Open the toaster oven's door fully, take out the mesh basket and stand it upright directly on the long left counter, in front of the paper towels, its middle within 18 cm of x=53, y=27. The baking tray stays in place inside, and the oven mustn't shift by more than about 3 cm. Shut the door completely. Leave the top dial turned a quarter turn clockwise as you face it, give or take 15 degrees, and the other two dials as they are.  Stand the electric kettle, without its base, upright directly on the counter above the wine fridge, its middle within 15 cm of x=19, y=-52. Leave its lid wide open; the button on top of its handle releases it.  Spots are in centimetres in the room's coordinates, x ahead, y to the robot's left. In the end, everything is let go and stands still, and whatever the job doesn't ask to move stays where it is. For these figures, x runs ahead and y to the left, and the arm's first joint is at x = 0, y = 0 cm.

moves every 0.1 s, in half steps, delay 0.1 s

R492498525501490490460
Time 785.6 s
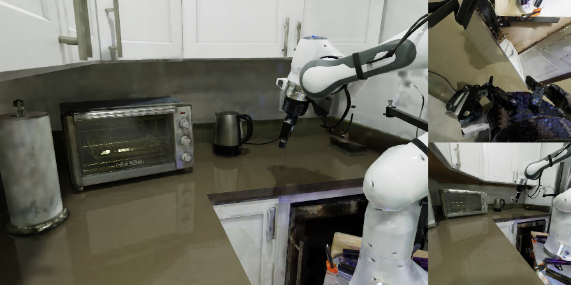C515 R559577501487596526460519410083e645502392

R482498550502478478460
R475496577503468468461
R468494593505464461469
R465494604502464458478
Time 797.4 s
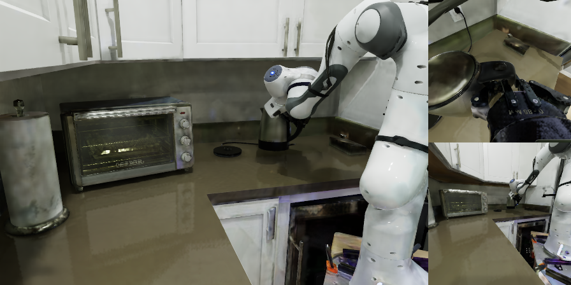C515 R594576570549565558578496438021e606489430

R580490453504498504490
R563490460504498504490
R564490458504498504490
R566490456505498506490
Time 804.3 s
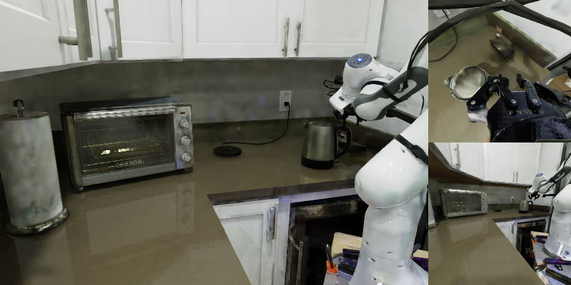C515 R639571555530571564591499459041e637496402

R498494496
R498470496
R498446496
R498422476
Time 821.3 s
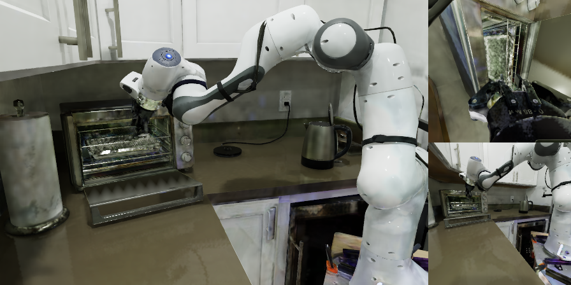C515 R432565505458569559531572437033e572499439

R495508488498494496500
R495506488498494496500
R495506488498494496500
R495506490
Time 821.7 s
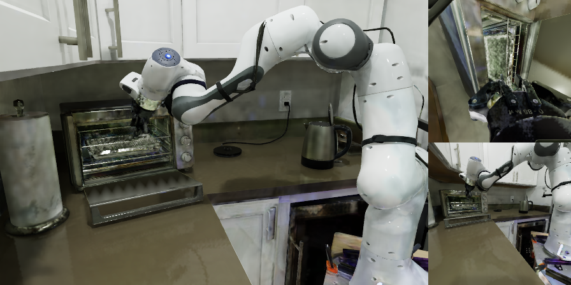C515 R432565505458570558532571437033e572499439

R495504492
R498502496
hold
hold
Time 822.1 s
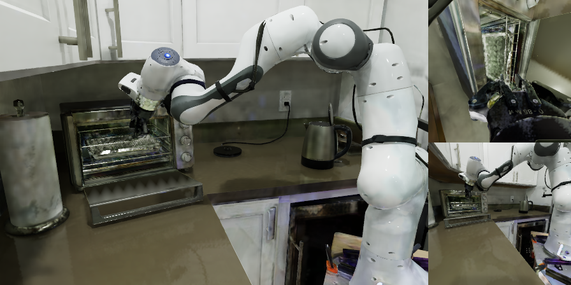C515 R431566504458571557534570437033e572499439

hold
hold
hold
hold
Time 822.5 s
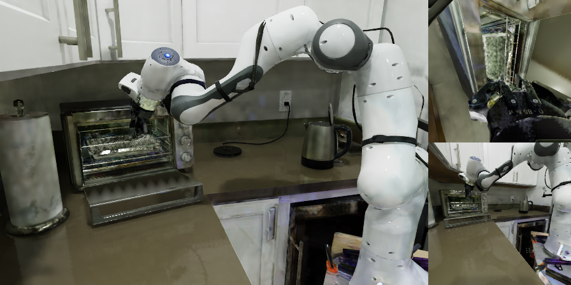C515 R431566504458571557534570437033e571499439

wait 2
R487516515
R477530532
R466544545
R457550556502502500500
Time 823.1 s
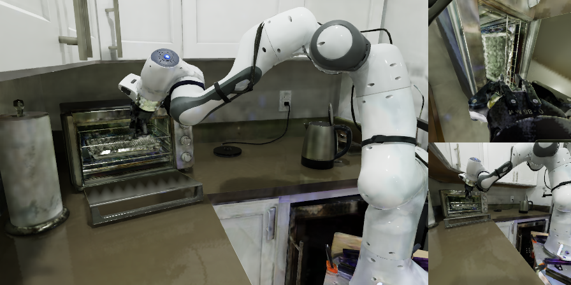C515 R431568506458571556533570437033e570500441

R457550554
R458544548
R463538537
R467532531
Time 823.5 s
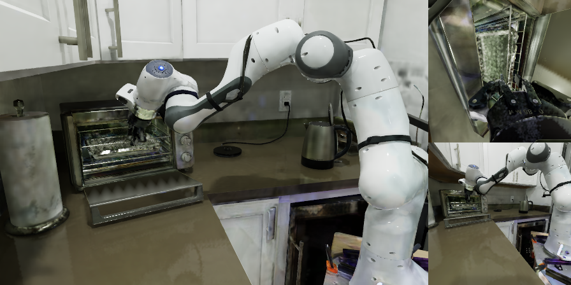C515 R426576513459572556534569436033e564506446

R474528522
R480526518
R487520511
R491514507
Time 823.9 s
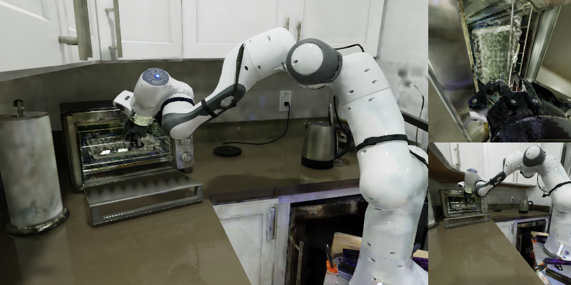C515 R423581516459572556535569437033e561510449

R494508505
R496506502
R500504500500502504500
R502504496
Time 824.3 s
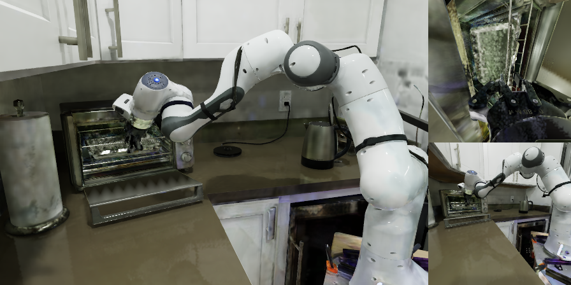C515 R423583516459572556535569437033e560511449

R507506489494502501500
R511506485492502499500
R518508472483502493500
R524508460477502488500
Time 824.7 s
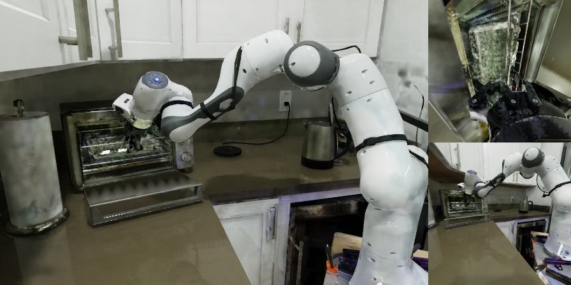C515 R422583515459573555534568435033e560511449

R535508447470502483500
R545508438466502479500
R550508433464502475500
R554508433464500475500
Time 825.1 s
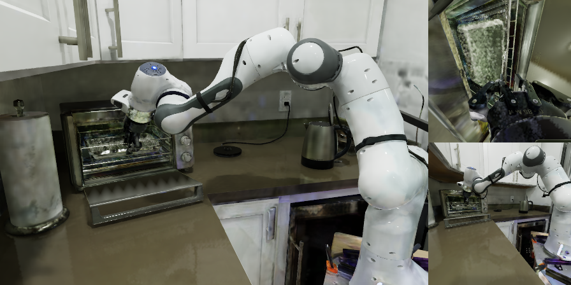C515 R424583509463582544537556426034e561510449

R553506437468500477500
R549504443472500480500
R541498462480500484500
R534494475485500487500
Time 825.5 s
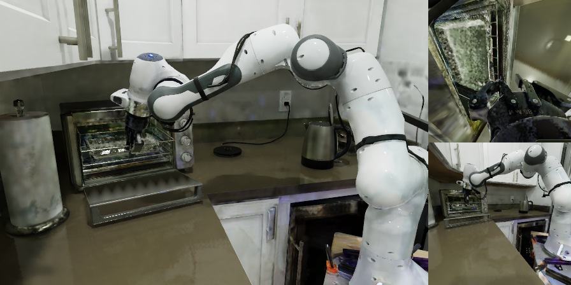C515 R428584500470591529542540419034e563509449

R527490490491502491467
R522490496495502492467
R528490481497502492470
R535490463497500494478
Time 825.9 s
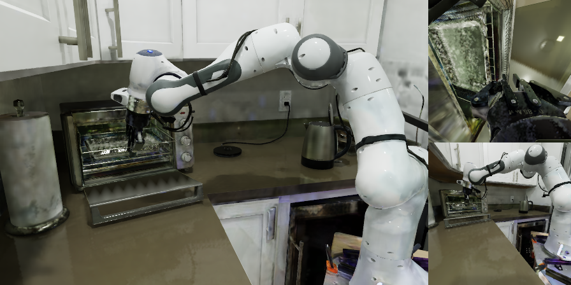C515 R430583498473593526543536417018e563508449

R547492444497500494487
R560492430497502492495
R569486417
R576486407
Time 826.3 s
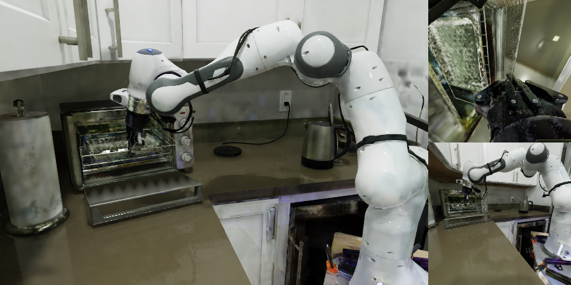C515 R431584492474594523544533416004e565506447

R568486428
R570486429506504497496
R572486429506504499496
R563488444506504501496
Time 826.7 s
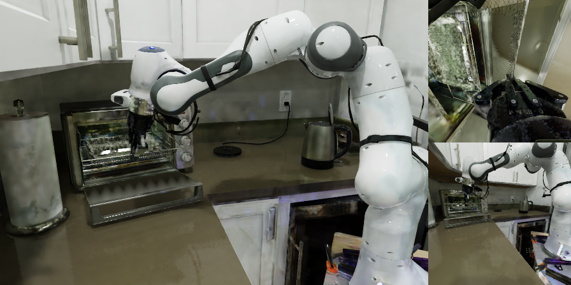C515 R437583480476595521546530416004e569501441

R569486438506504501496
R572486431506506501496
R565486444506506501496
R567484444508506501496
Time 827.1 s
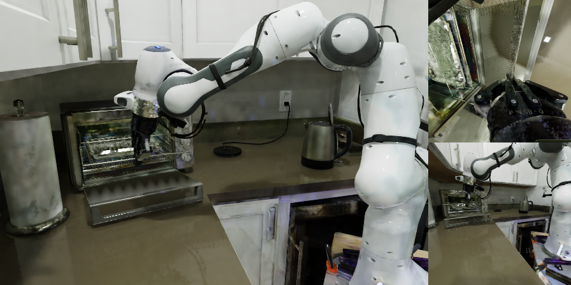C515 R442583470475595520546530416004e574497435

R564484450508506501496
R562484454508506501496
R555486467508508501496
R550484473508508501496
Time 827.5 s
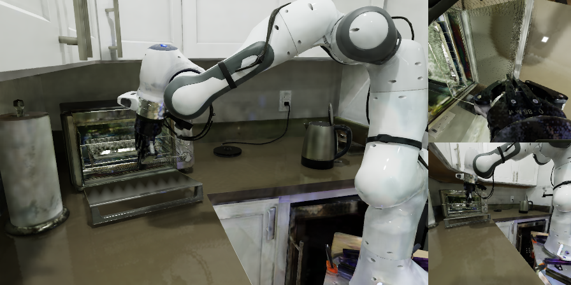C515 R447583461475595520546530417004e579494429

R544484478508506501496
R540484480508506501496
R537484483508506501496
R535484483508506501496
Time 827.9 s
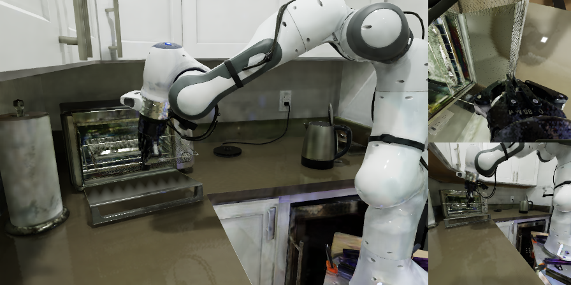C515 R450582458475595521546530416004e582492425

R533484483506506501496
R533486483506506501496
R533486485506506501496
R529488489508504499496
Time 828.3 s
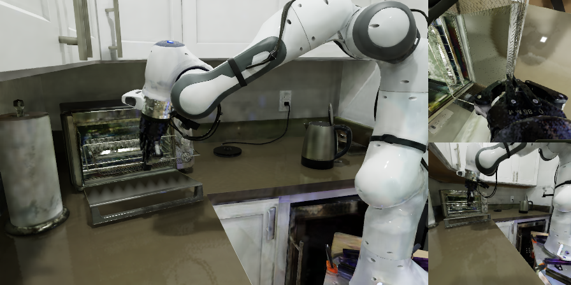C515 R451581455475595520546530416004e583492422

R528490493508504499496
R524490498508504499496
R524492500506506499496
R522492500506506499496
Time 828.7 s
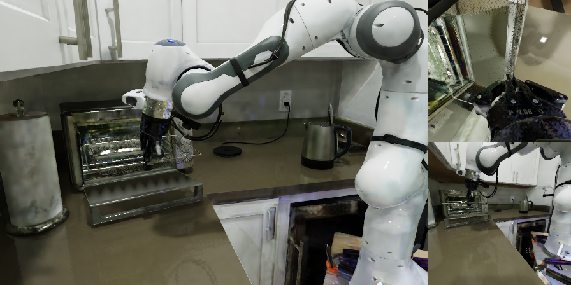C515 R452580454475595521546530416004e584491421

R522492500506506499496
R522492502506504499496
R518492502506504499496
R512494505
R507498505
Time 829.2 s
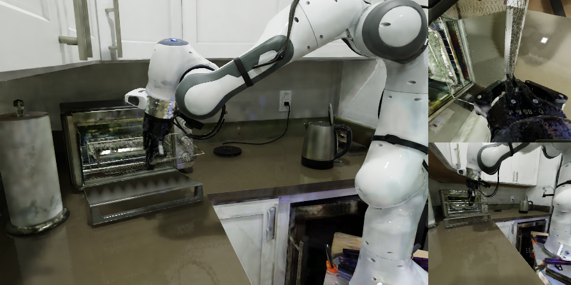C515 R454579453475594523544532416004e586491419

R501500506
R497502506
R494502505
R494502503
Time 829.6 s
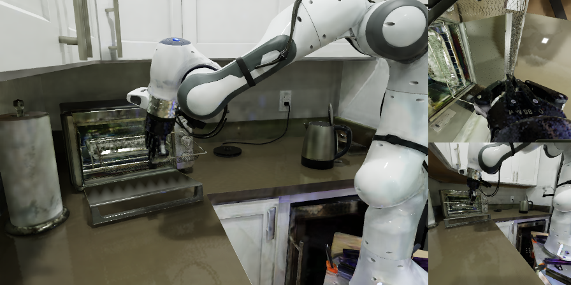C515 R456579454476594524543533416004e587490418

R494502499
R494502499
R494502499
R494502499
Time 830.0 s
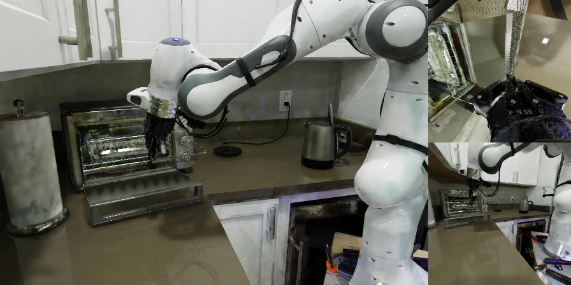C515 R456579454476594525543533416004e587490418

R494502501
R494500499
R494498499
R494496499
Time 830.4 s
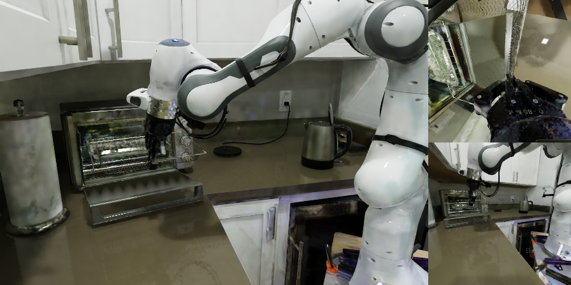C515 R455580454476594525544533416004e587491418

R496498498
hold
hold
hold
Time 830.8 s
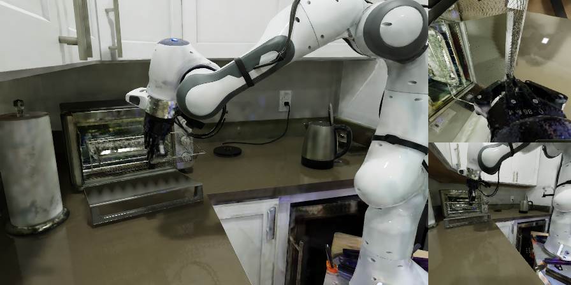C515 R455579454476594524544533416004e586491418

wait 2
R514500473
R525500444
R534500429
R542502414
R548502409
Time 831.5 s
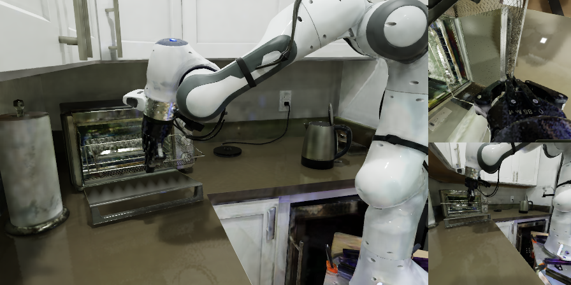C515 R455580447476594523545532416004e587490417

R547502415
R545504416
R543506416
R539506420
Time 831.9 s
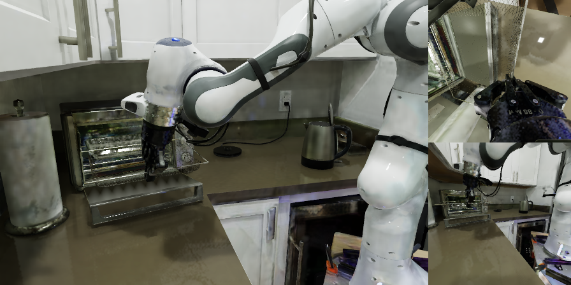C515 R458580433476594523545532417004e590490411

R539508418
R537508416
R535508423
R535508421
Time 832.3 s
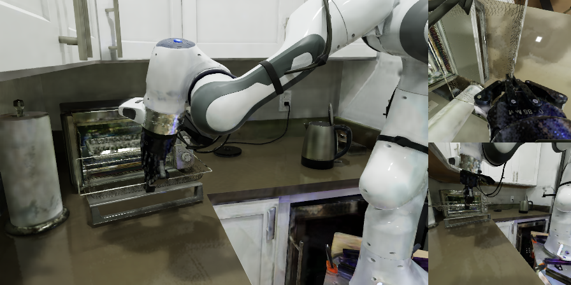C515 R460582419476594523545532417004e593490408

R535506419
R533506425
R533506423
R533508421
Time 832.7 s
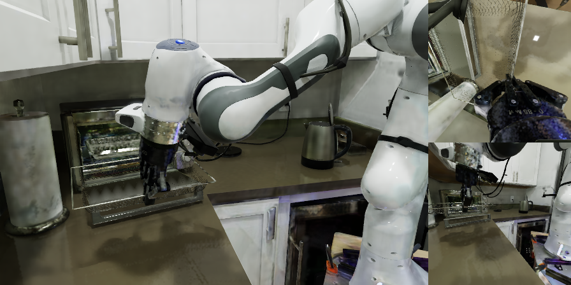C515 R463583405476594523545532416004e594490405

R532508427
R529514425
R526522427502502502496
R520518452
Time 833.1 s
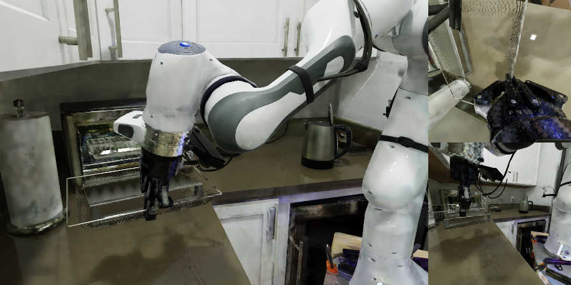C515 R466584392476594523544531416004e595490403

R515542469
R511564483
R507590493
R502606498
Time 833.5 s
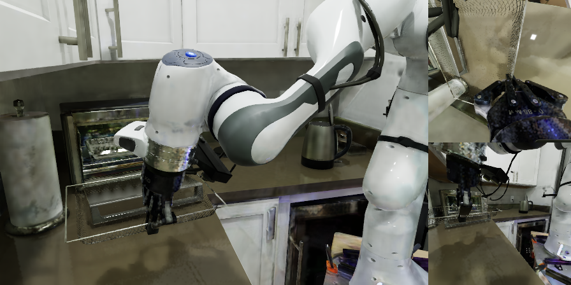C515 R468589385476594525544533416004e593490404

R498586502
R496588504
R494590505
R496574502
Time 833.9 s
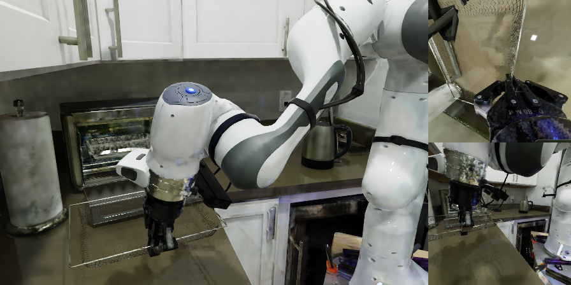C515 R468601386476594526543534416004e585491410

R502568498
R504560496494498501496
R504550496
R506546497
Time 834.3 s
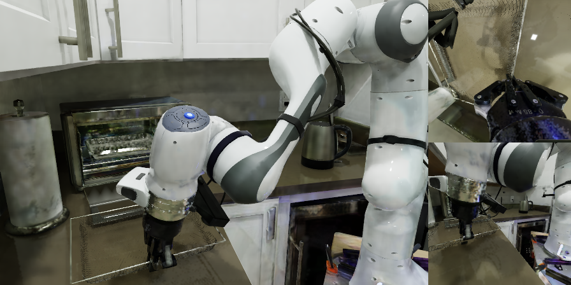C515 R467610386476594525543533416004e578493416

R506540497
R508534497
R508526495
R508518495
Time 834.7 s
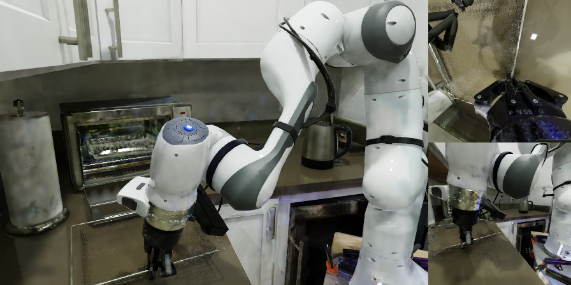C515 R467614386476594524543532416004e574495419

R508512497498498500524
R508510497500498502524
R508508497500498502522
R508508499500498500514
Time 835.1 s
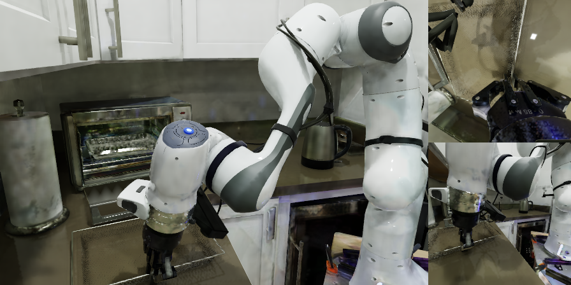C515 R467615386476594524543532416018e573495420

R510508501500498500506
R510506503
R509504505
R509504505
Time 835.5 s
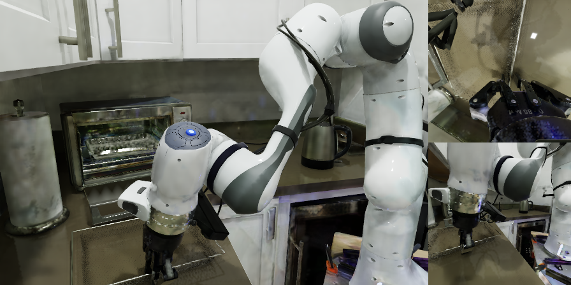C515 R467616385475594523544532416028e574495419

R509504505
R508504503
R508504503
R506504503
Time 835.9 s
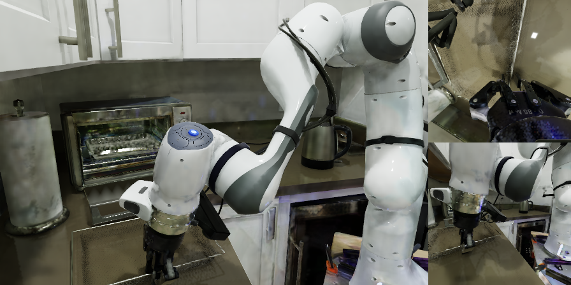C515 R467616385475594523544533416028e574495419

R512486497
R515468493
R523432484
R522398478
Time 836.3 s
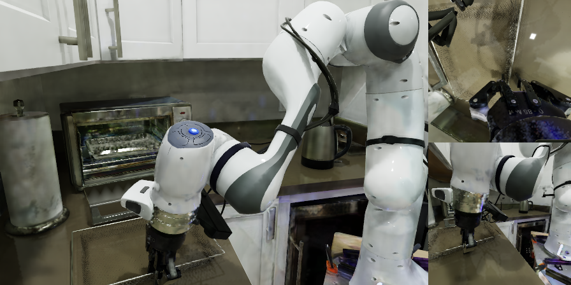C515 R469615385477595522544531415028e577494417

R518402516512500505529
R515420559523500510529
R514446593531502511527
R511470579525502506518
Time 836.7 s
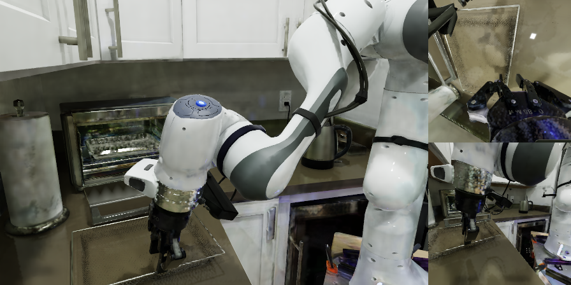C515 R471604386475593525543534416043e588491408

R507476580523500506510
R501474582523500508500
R499472595527498510500
R495474573521498508500
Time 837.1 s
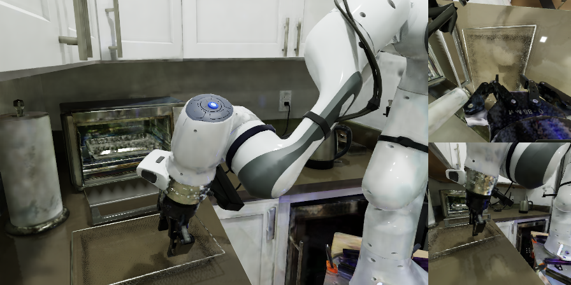C515 R473601398473589536539544420057e595490402

R495474573521498508500
R495472577523498510500
R494470589527496512500
R494476569521498510500
